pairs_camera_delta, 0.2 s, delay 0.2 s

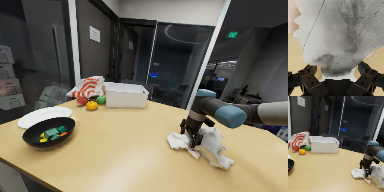R 246 255 527, -17 93 34, 18 36 -91, 85. Camera 418, 16 -93 -34

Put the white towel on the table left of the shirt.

position x=+0 y=+0 z=+0 rotation rx=+0.0 ry=+0.1 rz=+0.0 grip=-40
